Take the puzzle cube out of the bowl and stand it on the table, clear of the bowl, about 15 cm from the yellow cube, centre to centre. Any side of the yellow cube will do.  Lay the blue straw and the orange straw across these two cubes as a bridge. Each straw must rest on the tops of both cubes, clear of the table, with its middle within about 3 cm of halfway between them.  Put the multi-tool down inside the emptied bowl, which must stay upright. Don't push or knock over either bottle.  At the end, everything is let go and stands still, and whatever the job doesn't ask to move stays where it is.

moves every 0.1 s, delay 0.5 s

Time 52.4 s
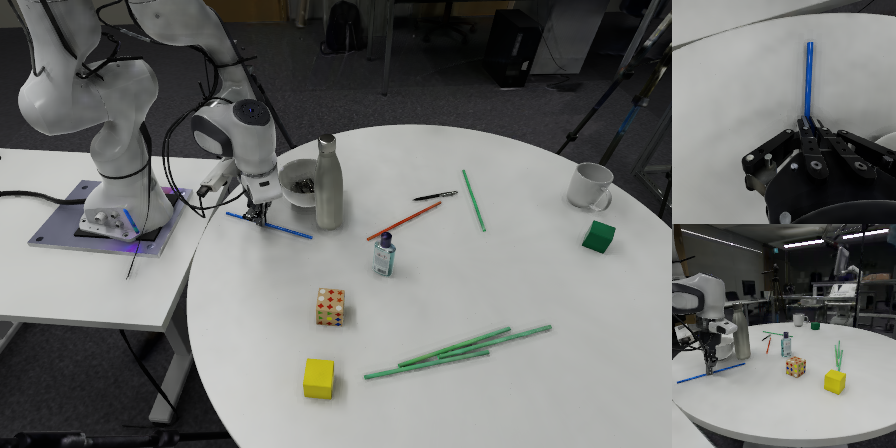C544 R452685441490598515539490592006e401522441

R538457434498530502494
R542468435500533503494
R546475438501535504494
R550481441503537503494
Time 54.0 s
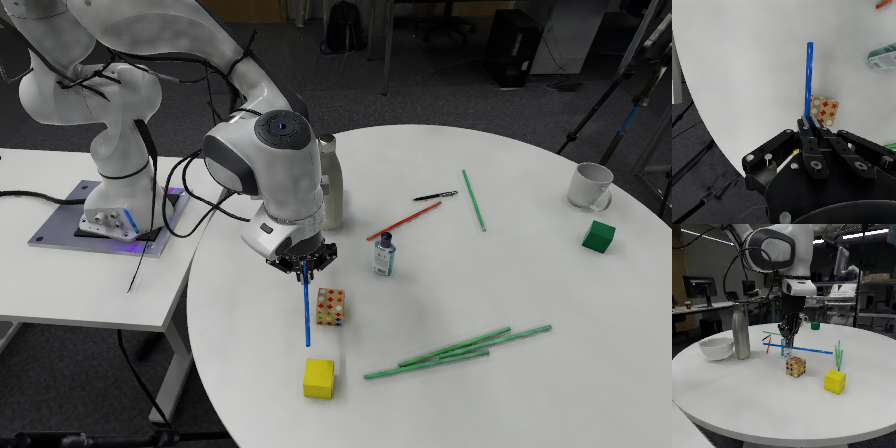C544 R488656366502599512600498500006e399529412

R510480506500499503494
R508478506500498503494
R506479506500498503494
R504481506500498503494
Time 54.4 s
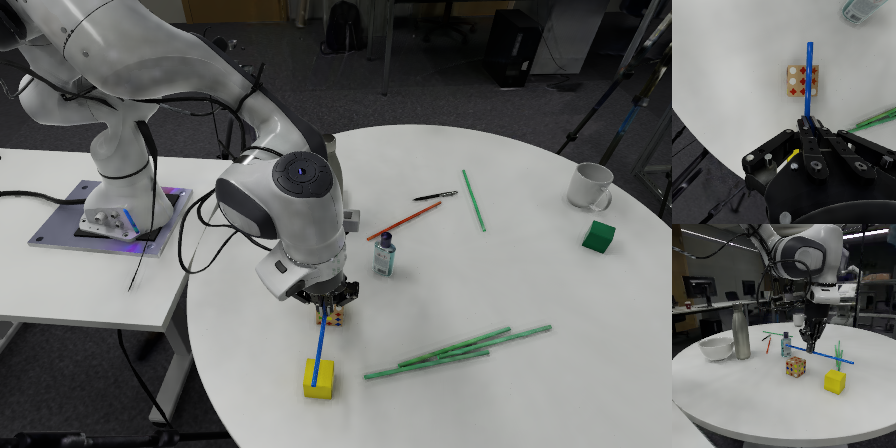C544 R495661356505599515599497486006e402537400

R501486506
R498492505
R497497503
R497501502
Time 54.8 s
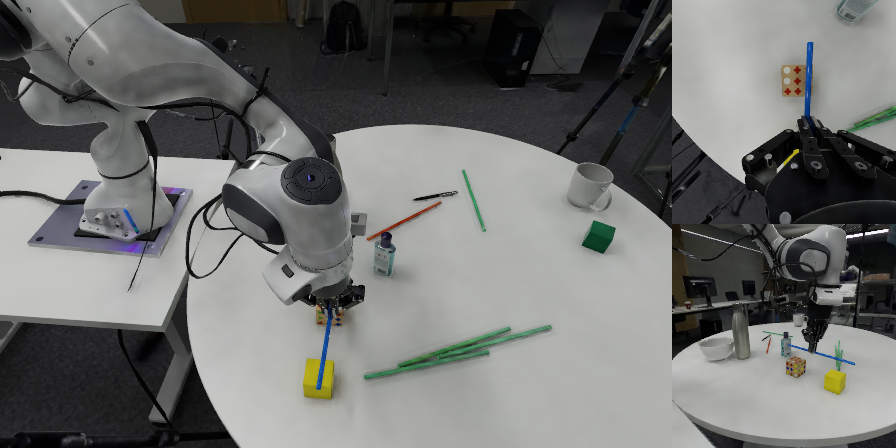C544 R498660356504599516599498487006e403538399

R498503502
R498503502
R499503502
R499503502
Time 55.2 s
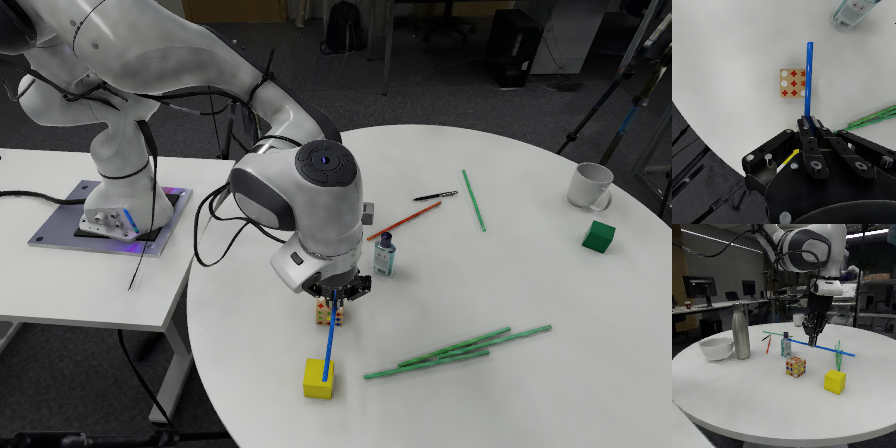C544 R498656357501599515599501488006e404537400

R499502501
hold
hold
hold
hold
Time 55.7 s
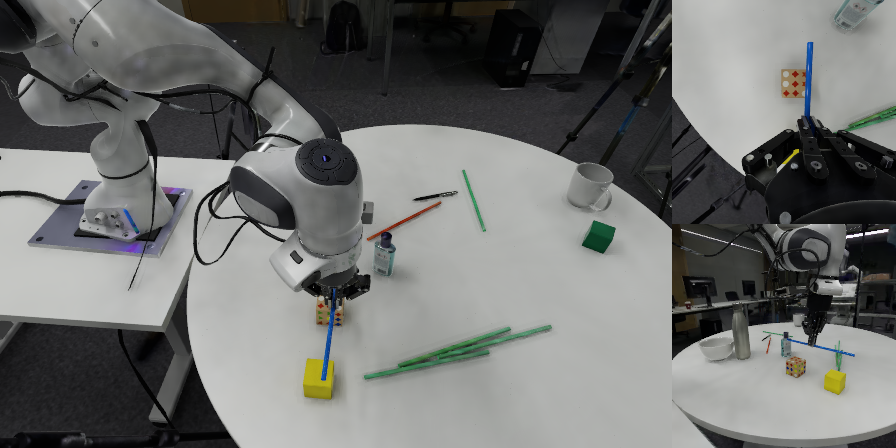C544 R498656357501599515599501488006e404537400

R502500500
R502500500
R502500500
R502500500
